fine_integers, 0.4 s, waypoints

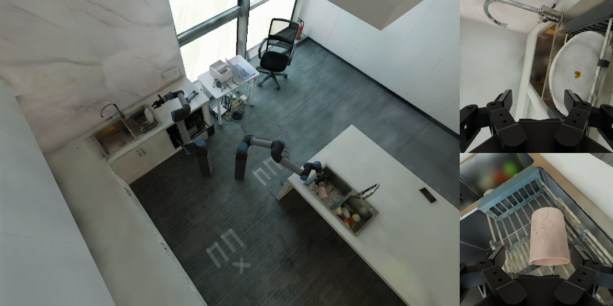R -351 -1182 466, -53 -43 -73, -29 90 -32, 85. L 452 938 541, -64 74 -21, 29 -2 -96, 68. Camera -1284 -242 2874, 45 5 -89, 11 -99 0
-35093,-118171,46579,2424,-24468,5350,8492,45153,93787,54115,-16103,-7980,3639,6800

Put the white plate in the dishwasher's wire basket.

-39033,-119378,41715,2774,-24486,4673,8492,42153,97851,50539,-16105,-7982,3646,3615
